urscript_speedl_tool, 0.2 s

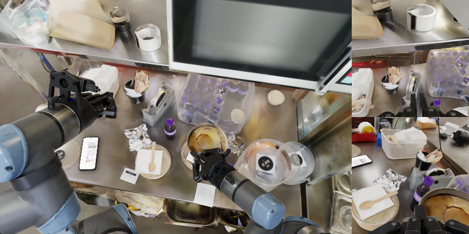R 62 791 259, -54 52 66, 65 -23 72, 3. L -176 539 332, 27 64 72, 95 -3 -32, 8. Camera 1040, 0 89 45, 100 0 0

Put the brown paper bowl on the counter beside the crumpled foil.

speedl(in_tool([0.000, 0.000, 0.000, 0.00, 0.00, 0.00]), a=5) # right
rq_move(255) # right
speedl(in_tool([-0.040, -0.272, 0.060, 0.28, -0.54, -0.23]), a=5) # left
rq_move(233) # left
